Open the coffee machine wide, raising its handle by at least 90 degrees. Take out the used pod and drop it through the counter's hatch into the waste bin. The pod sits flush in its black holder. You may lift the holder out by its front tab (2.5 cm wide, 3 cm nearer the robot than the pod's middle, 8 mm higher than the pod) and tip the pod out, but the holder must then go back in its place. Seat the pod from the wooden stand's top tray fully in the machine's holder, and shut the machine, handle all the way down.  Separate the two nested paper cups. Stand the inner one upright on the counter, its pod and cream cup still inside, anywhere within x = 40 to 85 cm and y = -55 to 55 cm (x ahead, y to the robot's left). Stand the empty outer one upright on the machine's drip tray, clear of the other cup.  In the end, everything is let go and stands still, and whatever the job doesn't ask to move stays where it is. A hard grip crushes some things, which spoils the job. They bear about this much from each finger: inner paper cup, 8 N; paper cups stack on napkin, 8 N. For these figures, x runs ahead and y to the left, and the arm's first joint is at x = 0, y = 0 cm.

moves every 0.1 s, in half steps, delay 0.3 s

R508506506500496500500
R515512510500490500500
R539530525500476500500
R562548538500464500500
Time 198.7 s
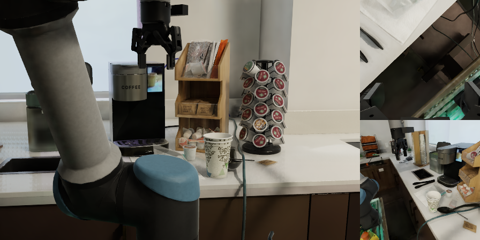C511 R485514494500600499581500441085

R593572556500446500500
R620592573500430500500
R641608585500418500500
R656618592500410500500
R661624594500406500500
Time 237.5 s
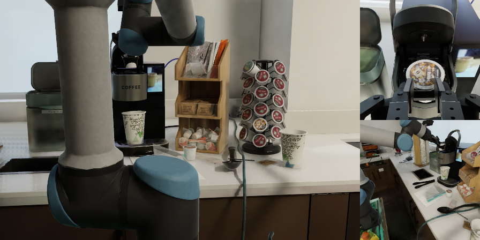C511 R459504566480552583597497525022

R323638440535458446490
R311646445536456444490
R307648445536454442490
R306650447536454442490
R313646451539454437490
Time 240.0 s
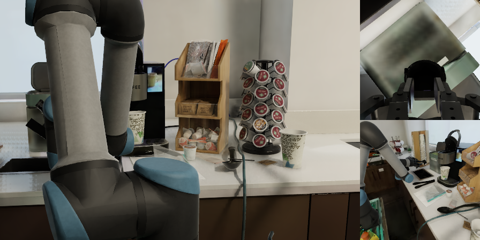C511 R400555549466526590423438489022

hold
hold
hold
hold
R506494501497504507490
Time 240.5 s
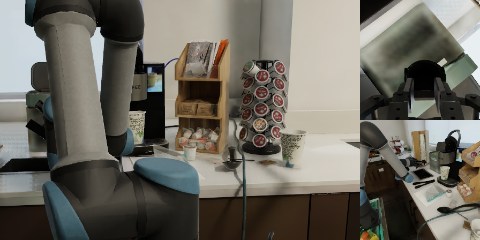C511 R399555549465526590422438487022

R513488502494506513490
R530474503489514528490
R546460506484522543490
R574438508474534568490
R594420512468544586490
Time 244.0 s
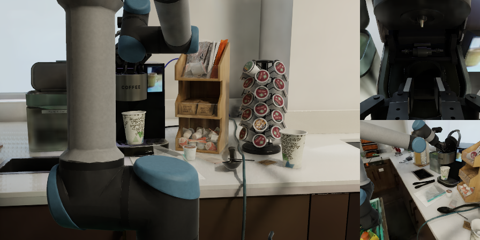C511 R457517583482564575597500523022

R503514495
R503514495
R503516493
R503516493
R503516493
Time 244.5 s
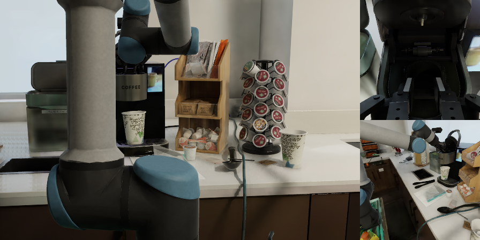C511 R457518583482564575597500523022

R503518493
R503516493
R503516493
R503514495
R503512495
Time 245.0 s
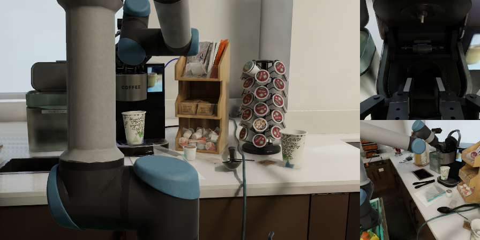C511 R457518582482564575597500523022

R504512495
R504512495
R504512497
R504512497
R504512497
R504512497
R504512497
R504512497
R504512497
R504512497
R504512497
R508510497496492500490
R512510499496482500490
R508510497494492499490
R504510497494506499490
R499510497494520499490
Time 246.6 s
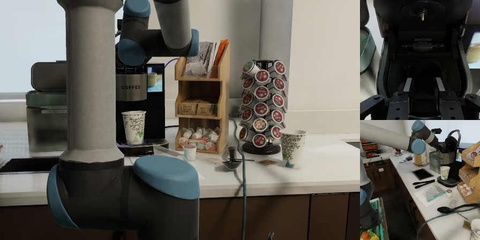C511 R457519582481564574597500525022

R495510497496532500490
R499508497496522498490
R503508499496508498490
R504508500496496498490
R506508501496488500490
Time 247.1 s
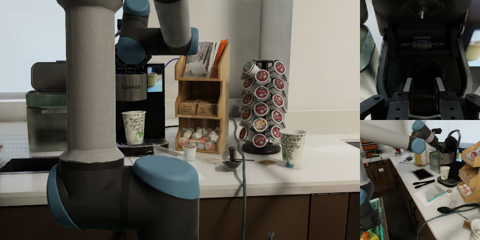C511 R457519582485565574598500520022

R506506501496490500490
R504508500496492500490
R504508500
R504508500
R504508500
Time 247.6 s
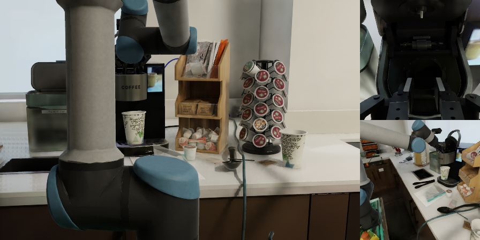C511 R457519582484566573598500522022

R504508500
R503508499
R503508499
R503508499
R503508499
R504508500
R504508500
R504508500
R503504499498502499514
R503500499498502499509
R506494492498502499518
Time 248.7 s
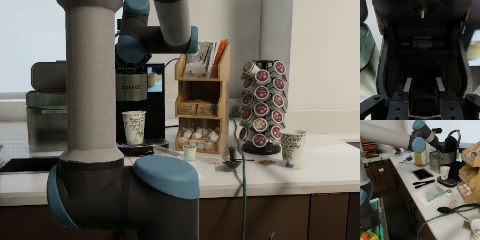C511 R457519582483567573597500523022

R507486486497500501518
R513464468500500500516
R516444452500500500507
R555426453500500500524
R594416461500502500522
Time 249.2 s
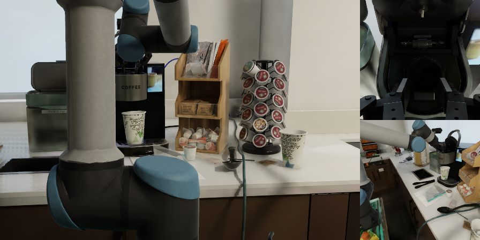C511 R457518580483567572597500523039

R635414478498502499522
R664412492496504498522
R675422510485512495511
R677434524475518492500
R667454544458530486500
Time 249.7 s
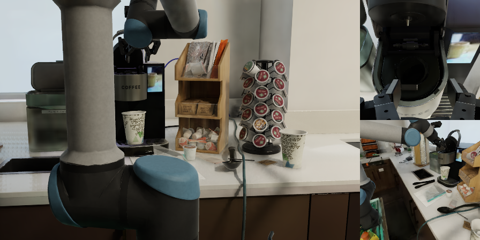C511 R468508576483568572597500523062

R658474560443540484500
R650490571431550478500
R642500579423556476500
R626506575424554477500
R610508570429550477500
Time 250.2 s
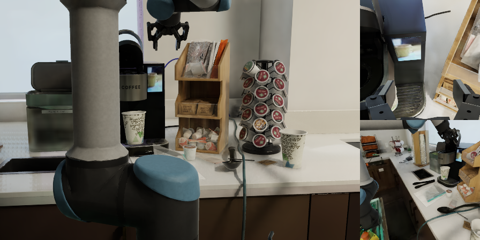C511 R493500582496581559599498510062

R585508554444540482500
R565506540456530486500
R542504524471520491500
R525502512483512494500
R513502506491506496500
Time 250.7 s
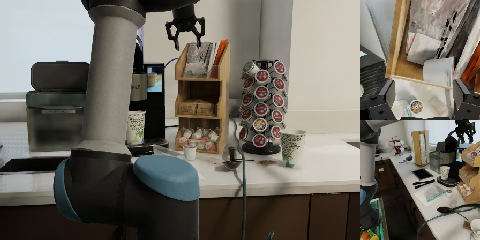C511 R510501593516595525598486487062

R508502502
R504502500
hold
hold
hold
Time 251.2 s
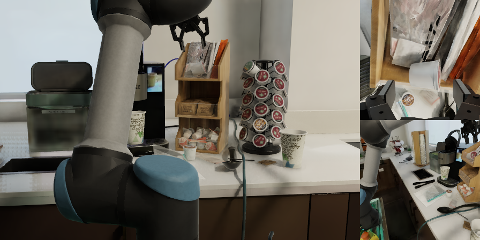C511 R513501595520596518597483484062

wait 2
R502508501
R502516501
R507536503500502500500
R511552505
R513558506502504501500
R514560507
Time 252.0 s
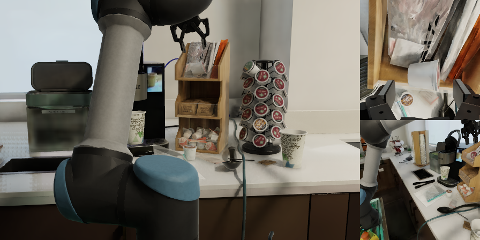C511 R513503595520596517597482484062

R514556507
R514552507
R515544505
R513538504
R512526503
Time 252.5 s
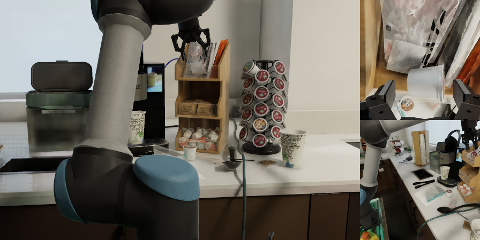C511 R514512597520596517597483482062

R508514502
R507506499500500500460
R505502498500500500460
R505500498500500500460
R505500498
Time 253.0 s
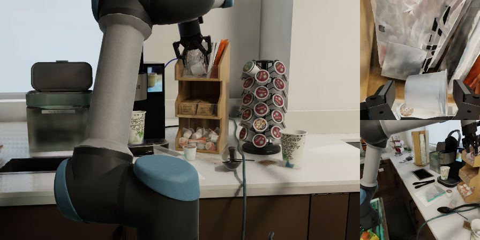C511 R516517598520596517597483482062

R505498498500500500460
R503498499500500500460
R503498499500500500460
R501498498500500500460
hold
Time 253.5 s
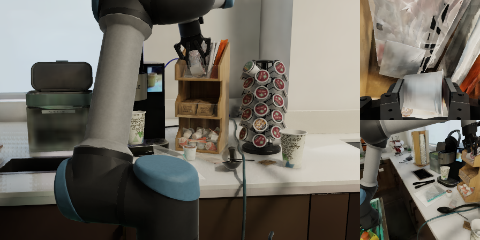C511 R516517597520596517597483482040

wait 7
R497492501
R496484498
R495460497
R493438497
R489420495
R489410495
R488422497
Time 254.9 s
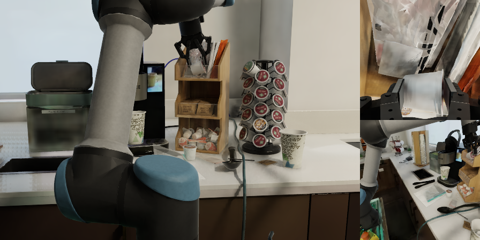C511 R516514597520596517597483482040

R490436498
R493460501
R495478502
R496490503
R498498504
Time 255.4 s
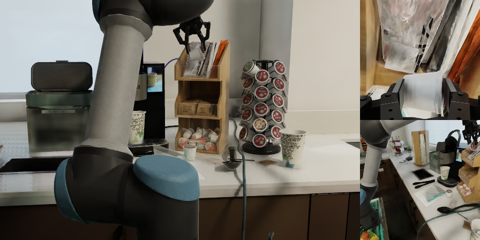C511 R515501595520596517597483482040

R498502504
R497504505
R497504505
R498504504
hold
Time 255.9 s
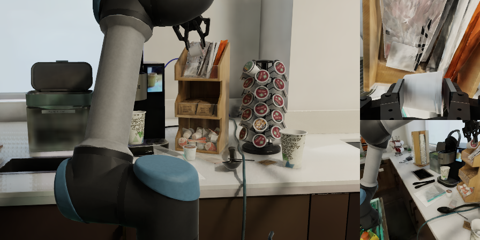C511 R515500595520596517597483482040

hold
hold
hold
hold
R502500492499494502490
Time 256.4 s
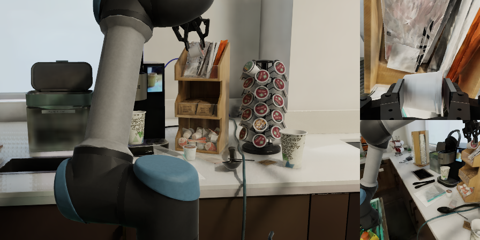C511 R514501596520596517597483482040

R502500486498488504490
R505500462497470507490
R508500442495454511490
R511500417493432514490
R512500395490416517490
R514504378489404519490
R515508370489396519490
R514534363488394516490
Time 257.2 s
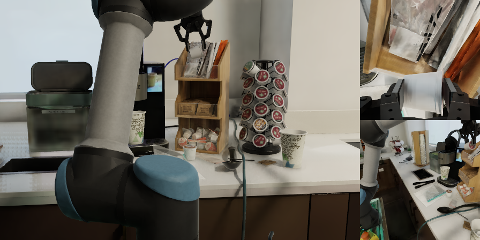C511 R515502589512598517599487505040

R514560358487392514490
R512602353488392507490
R511638348488392501490
R510668345489392495490
R510690343491392491490
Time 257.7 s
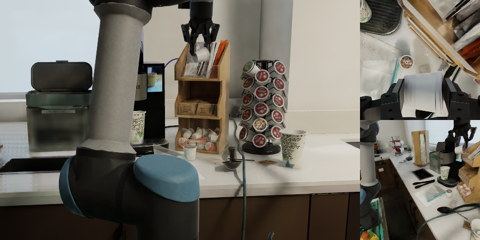C511 R517507569495599512583497556040

R510702343492392489490
R511710341492392489490
R510712343492394489490
R510712343492396489490
R509700365494412490490
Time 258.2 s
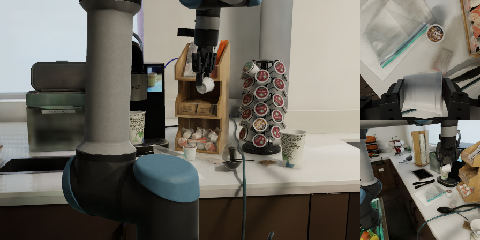C511 R519534547494600503539499592040

R508690386495430493490
R506674417496454494490
R506662441497472496490
R504640460499486497490
R504624473498492499490
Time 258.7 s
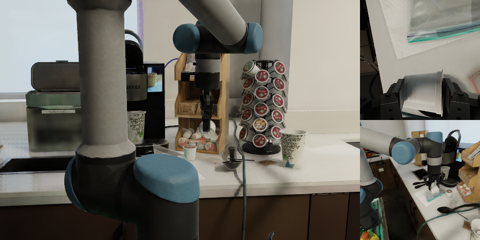C511 R520565527499600498494502600040

R502596481
R502572487
R502546492
R503528495
R502516496500500500524
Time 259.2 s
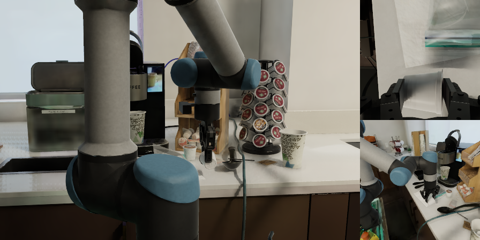C511 R520583523500600497487503599040

R504508497500502500524
R501504498500502500524
R501500498500502500524
R501498498500500500522
R500498500500500500507
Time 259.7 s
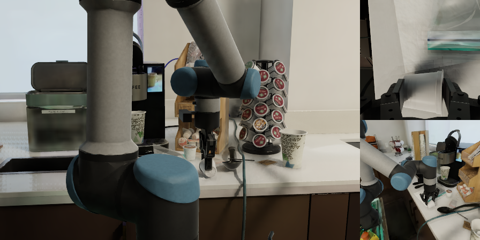C511 R520587522500600497487503599042

hold
hold
hold
hold
hold
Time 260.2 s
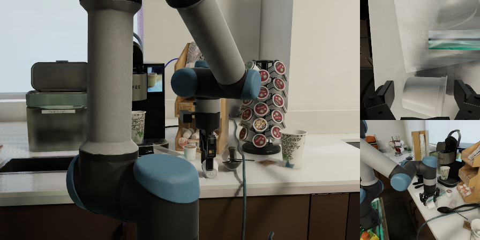C511 R520587522500600497488503599064

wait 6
R500484500
R500468500
R501448503497514496500
R499434506495530493500
R499442515488568483500
R500456522483602474500
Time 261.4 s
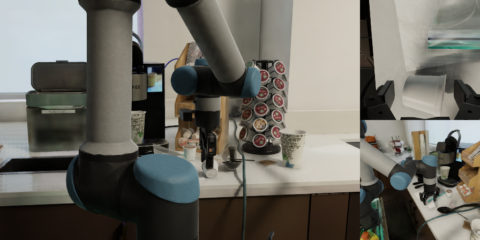C511 R520585522501600497488503599064

R501470529478628467500
R500480533476646462500
R501488536474652461500
R499490535474654461500
R500494533474646461500
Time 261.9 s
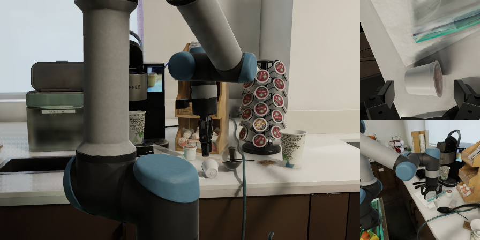C511 R521577525508599487532510594064

R499494530475638464500
R499496526479618470500
R498498523482600474500
R499500517485574480500
R498502513489554486500
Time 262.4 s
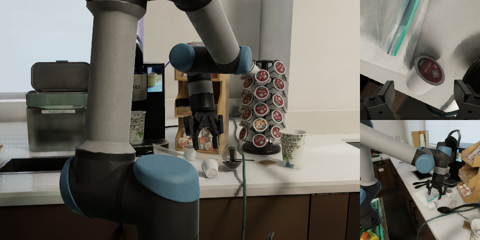C511 R521575530509594468589507545064

R498504508493534492500
R498504504495520496500
R497504501496510498500
R498504499
R498506499
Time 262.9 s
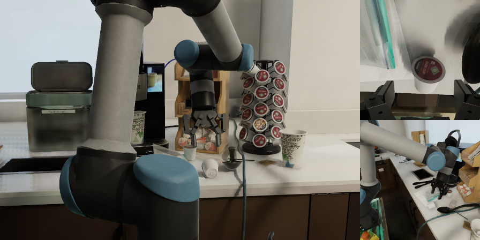C511 R521575532506592460599500515064

R498506499
R500504500
hold
hold
hold
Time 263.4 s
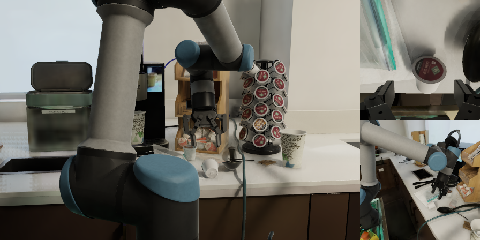C511 R520575532505591459599500512064

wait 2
R504510497503502499500
R507520495503506499500
R513542486503512499500
R519560478503516499500
R519568474500514500500
R516570472500512500500
R511562472500508500500
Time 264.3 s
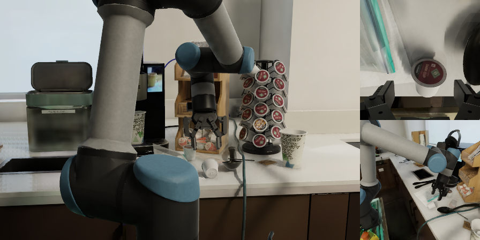C511 R521578532504591460599500510064

R508554475
R505538480
R502526486
R502516490500502500460
R501510494500502500460
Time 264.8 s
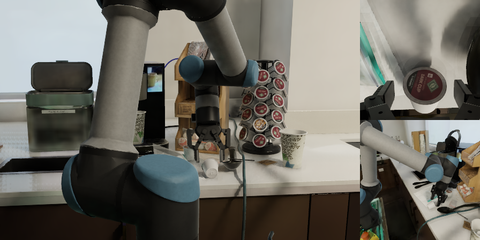C511 R523587528502592460600500506064

R502506496500502500460
hold
R500498500500500500460
R500496500500500500460
R500496500500500500460
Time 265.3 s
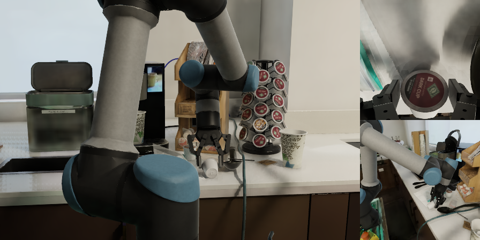C511 R523589527502592460600500505045

R500496500498500499460
R500496500
R500496500
R500496500
R499496502
R499496502
R499496502
R499496502
R499496502
R498496504
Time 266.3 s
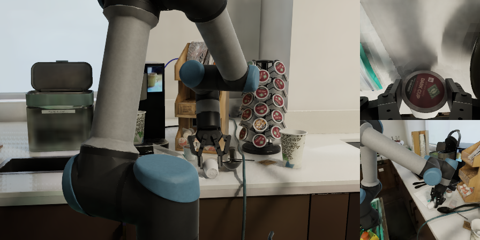C511 R523589527502591460600500504045

R499498502
hold
R499488502
R500478500
R500444500
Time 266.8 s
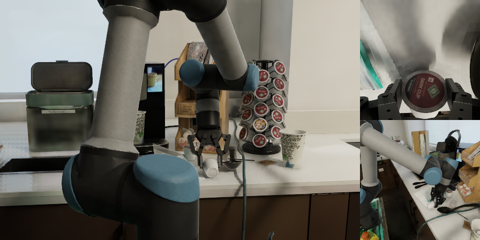C511 R523589527502591459600500505045

R500412500
R490376506510498502490
R479350512516498503490
R448330530539494506490
R419318548558490508490
R392310564579488511490
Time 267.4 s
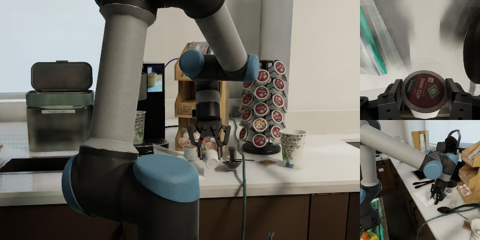C511 R522575528502592462600500505045

R371304576591486513490
R359302581600484514490
R352300582603482516490
R349302583606482515490
R349302585606482515490
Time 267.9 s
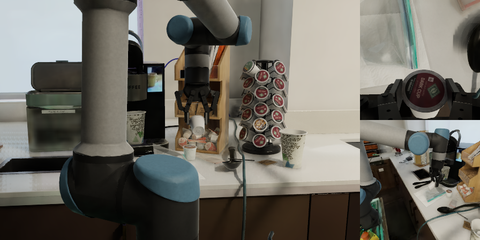C511 R509550537499600495599502510045

R348320587600484514490
R350338588595486514490
R351372590586488514490
R351400593579492516490
R362430589568494515490
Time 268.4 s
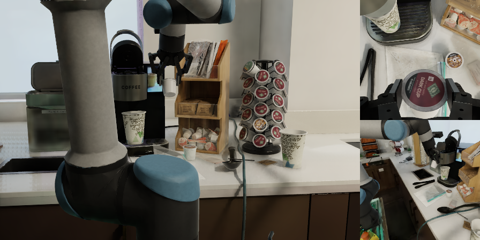C511 R487522551490588546598501520045

R373454586558496514490
R398472569544498510490
R421484553533498509490
R449494533522500506490
R469498518512500503490
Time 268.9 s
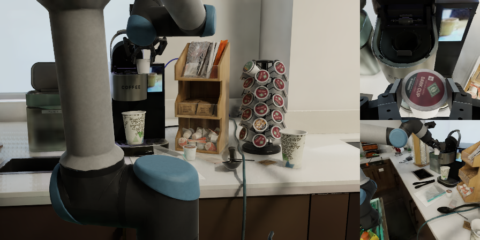C511 R466509565482565574597500523045

R485502508505500503490
R492504503
R497504501
R498504499
R500504500
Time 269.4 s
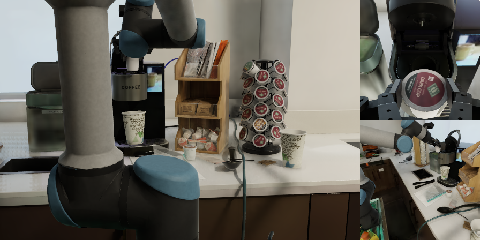C511 R460508569481557580597500523045

hold
hold
hold
hold
hold
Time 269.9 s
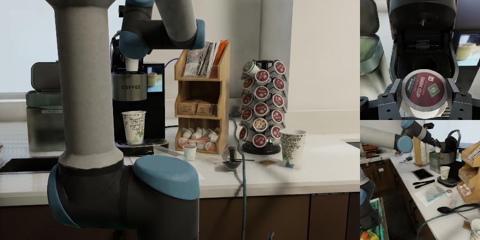C511 R460508569481557580597500523045

hold
R500500509
R498500519
R492500545
R485498568
R478498592
R473498607
R476506602
R477516591
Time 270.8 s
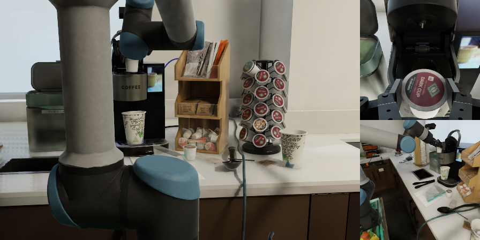C511 R459509574481558579597500524045

R483532563
R489544541
R493546523
R497546512
R497542505
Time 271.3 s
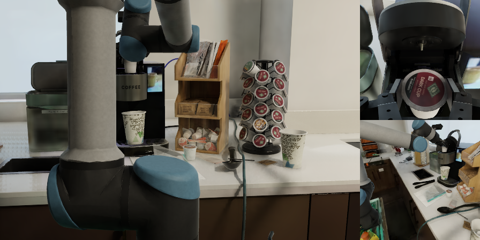C511 R456512587481558579597500524045

R496538503
R497526501
R497518501
R498510499503500499515
R498504499503500499515
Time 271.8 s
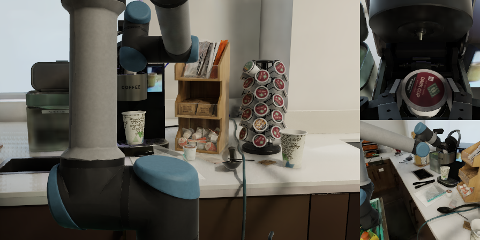C511 R456519589481557580597500524045

R498502499500500500515
R498502499500500500515
R498500499500500500515
hold
hold
